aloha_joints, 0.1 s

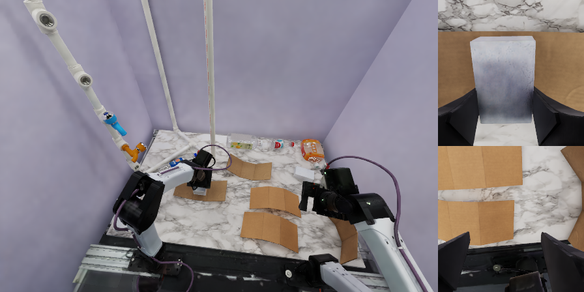R joints 10 52 62 -69 9 17, 185 -285 211, 52 -5 -85, -15 -99 -3, 89. L joints -24 97 61 -28 -10 -20, 336 173 62, 46 -2 -89, -4 -100 -1, 60. Camera -130 58 851, 68 4 -73, 7 -100 2
[-0.419, 1.690, 1.058, -0.490, -0.167, -0.351, 0.68, 0.180, 0.905, 1.074, -1.197, 0.156, 0.293, 1.00]

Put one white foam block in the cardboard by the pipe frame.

[-0.424, 1.706, 0.999, -0.414, -0.162, -0.330, 0.60, 0.180, 0.905, 1.074, -1.197, 0.156, 0.293, 1.00]
